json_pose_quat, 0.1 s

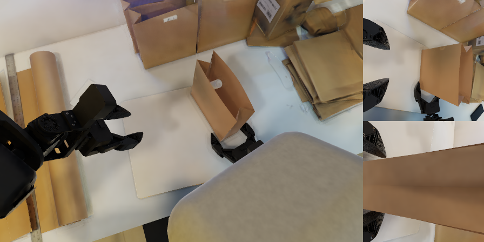R 330 -150 20, 89 20 -41, 21 -98 -1, 90. L 348 123 288, 17 -58 -80, -96 -28 0, 54. Camera 155 58 909, 26 -8 -96, -30 -95 0
{"right": {"position": [0.330, -0.150, 0.020], "rotation": [0.061, -0.834, -0.087, -0.541], "gripper": 0.090}, "left": {"position": [0.348, 0.123, 0.288], "rotation": [0.189, 0.757, -0.571, 0.253], "gripper": 0.054}}

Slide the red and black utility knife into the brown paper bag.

{"right": {"position": [0.319, -0.154, 0.022], "rotation": [0.058, -0.834, -0.087, -0.542], "gripper": 0.089}, "left": {"position": [0.347, 0.122, 0.287], "rotation": [0.188, 0.757, -0.571, 0.254]}}
